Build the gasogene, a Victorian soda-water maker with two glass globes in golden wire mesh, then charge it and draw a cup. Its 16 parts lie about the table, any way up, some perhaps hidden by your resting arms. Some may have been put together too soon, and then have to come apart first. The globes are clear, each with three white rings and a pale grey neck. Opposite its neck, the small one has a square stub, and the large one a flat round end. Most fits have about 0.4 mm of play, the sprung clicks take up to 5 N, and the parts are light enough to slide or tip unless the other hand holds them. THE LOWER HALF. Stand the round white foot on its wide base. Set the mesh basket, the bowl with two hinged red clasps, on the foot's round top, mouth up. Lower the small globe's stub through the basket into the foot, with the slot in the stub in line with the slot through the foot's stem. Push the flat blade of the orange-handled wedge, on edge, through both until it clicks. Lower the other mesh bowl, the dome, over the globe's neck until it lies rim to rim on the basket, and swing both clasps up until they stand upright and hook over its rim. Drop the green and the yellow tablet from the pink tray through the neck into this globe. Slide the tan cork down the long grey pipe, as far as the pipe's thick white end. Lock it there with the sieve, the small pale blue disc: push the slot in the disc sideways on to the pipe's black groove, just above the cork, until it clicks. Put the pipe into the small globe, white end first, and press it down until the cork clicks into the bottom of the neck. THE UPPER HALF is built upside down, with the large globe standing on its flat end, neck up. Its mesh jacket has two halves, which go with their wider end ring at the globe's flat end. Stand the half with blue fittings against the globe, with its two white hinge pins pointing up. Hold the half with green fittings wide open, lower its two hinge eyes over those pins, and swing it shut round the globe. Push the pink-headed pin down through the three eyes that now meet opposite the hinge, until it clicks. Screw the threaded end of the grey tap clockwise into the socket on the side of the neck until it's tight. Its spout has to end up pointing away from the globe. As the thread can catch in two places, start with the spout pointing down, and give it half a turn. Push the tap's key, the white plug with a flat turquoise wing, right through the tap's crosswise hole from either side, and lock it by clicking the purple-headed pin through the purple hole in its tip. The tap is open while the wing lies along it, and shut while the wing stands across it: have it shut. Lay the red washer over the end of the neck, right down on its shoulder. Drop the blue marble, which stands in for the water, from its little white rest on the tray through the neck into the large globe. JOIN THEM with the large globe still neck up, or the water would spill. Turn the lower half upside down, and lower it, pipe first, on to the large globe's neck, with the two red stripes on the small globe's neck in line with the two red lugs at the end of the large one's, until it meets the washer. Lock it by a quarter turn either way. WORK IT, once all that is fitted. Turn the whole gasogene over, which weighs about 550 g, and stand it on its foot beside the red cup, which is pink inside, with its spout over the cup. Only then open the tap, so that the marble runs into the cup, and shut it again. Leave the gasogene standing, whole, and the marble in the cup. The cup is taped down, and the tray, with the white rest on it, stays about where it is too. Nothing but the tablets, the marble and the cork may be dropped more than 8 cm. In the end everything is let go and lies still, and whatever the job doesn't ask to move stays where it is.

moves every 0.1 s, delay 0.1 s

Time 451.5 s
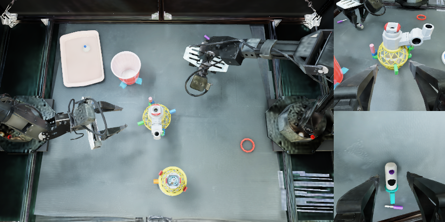C574 R535728361496598518405490531040 L469702305591535524527497404044

R502512500
R502510500
R503508499
R502506499
R502506499
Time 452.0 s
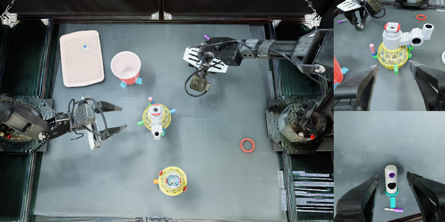C574 R535730361496598518405490531040 L469702305591535524527497404044

R502506499
R502506499
R502504499
R501503499
hold
hold
